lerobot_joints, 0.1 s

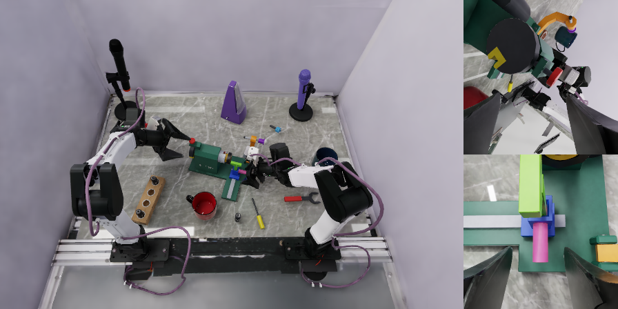R joints 23 96 36 16 -43 -31, 287 -78 47, 23 83 -51, 96 -27 -2, 63. L joints 0 96 67 -35 50 -48, 343 165 172, 28 -77 -57, 45 -42 79, 78. Camera -165 17 978, 51 -4 -86, -2 -100 3
{"right_j1.pos": 22.8, "right_j2.pos": 96.3, "right_j3.pos": 35.9, "right_j4.pos": 15.8, "right_j5.pos": -43.1, "right_j6.pos": -31.4, "right_grip.pos": 70, "left_j1.pos": -0.5, "left_j2.pos": 96.0, "left_j3.pos": 66.6, "left_j4.pos": -35.3, "left_j5.pos": 50.2, "left_j6.pos": -48.4, "left_grip.pos": 88}

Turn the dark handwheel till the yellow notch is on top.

{"right_j1.pos": 22.8, "right_j2.pos": 96.3, "right_j3.pos": 35.9, "right_j4.pos": 15.9, "right_j5.pos": -43.0, "right_j6.pos": -31.4, "right_grip.pos": 71, "left_j1.pos": 3.9, "left_j2.pos": 100.2, "left_j3.pos": 66.3, "left_j4.pos": -31.2, "left_j5.pos": 55.1, "left_j6.pos": -59.0, "left_grip.pos": 94}
